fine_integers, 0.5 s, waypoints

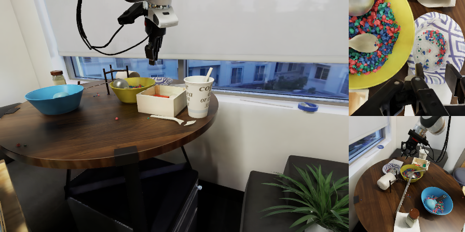R 640 106 143, 20 43 -88, 82 42 39, 32. Camera 161 -481 246, 64 64 -42, 70 -71 -2
64024,10626,14343,-14972,-26128,-7538,3172

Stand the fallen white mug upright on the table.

66820,22417,8237,-16402,-19142,-9410,3193
